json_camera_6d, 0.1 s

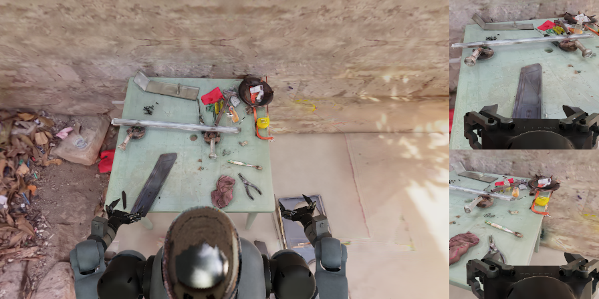R 275 203 1134, -24 -45 86, 96 -25 13, 103. L -386 219 1137, 19 -41 89, 97 24 -10, 103. Camera 1287, 2 -45 -89
{"right": {"position": [0.275, 0.203, 1.134], "rotation": [-0.153, -0.859, -0.488, 0.960, -0.247, 0.134], "gripper": 0.103}, "left": {"position": [-0.386, 0.219, 1.137], "rotation": [0.172, -0.880, -0.442, 0.967, 0.237, -0.096], "gripper": 0.103}}

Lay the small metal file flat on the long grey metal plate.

{"right": {"position": [0.275, 0.203, 1.134], "rotation": [-0.153, -0.859, -0.488, 0.960, -0.247, 0.134], "gripper": 0.103}, "left": {"position": [-0.394, 0.219, 1.144], "rotation": [0.154, -0.906, -0.394, 0.973, 0.208, -0.097], "gripper": 0.064}}
